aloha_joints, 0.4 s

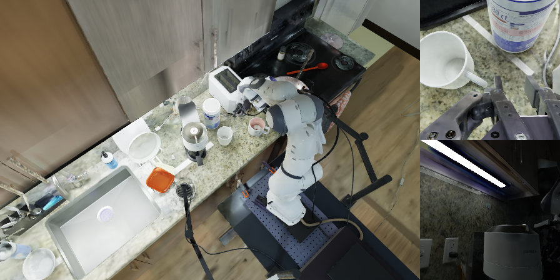R joints -15 17 -9 -128 56 137 65, 540 -139 157, 31 45 -84, 73 -68 -10, 32. Camera -83 552 1556, 37 -29 -89, -63 -77 -1
[-0.268, 0.299, -0.152, -2.234, 0.975, 2.398, 1.141, 0.36]

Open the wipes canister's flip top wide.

[-0.276, 0.190, -0.053, -2.412, 1.669, 2.530, 0.716, 0.36]
